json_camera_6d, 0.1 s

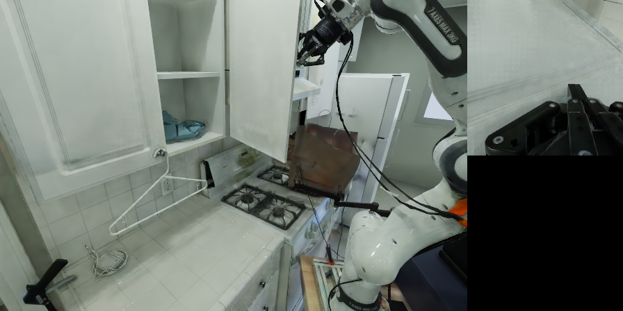R 187 -287 701, -63 54 56, 65 76 0, 1. Camera 777, 0 -92 -38
{"arm": {"position": [0.187, -0.287, 0.701], "rotation": [0.422, -0.363, 0.831, 0.651, 0.759, 0.002], "gripper": 0.001}}

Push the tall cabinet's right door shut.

{"arm": {"position": [0.144, -0.272, 0.677], "rotation": [0.467, -0.335, 0.818, 0.559, 0.829, 0.020], "gripper": 0.001}}
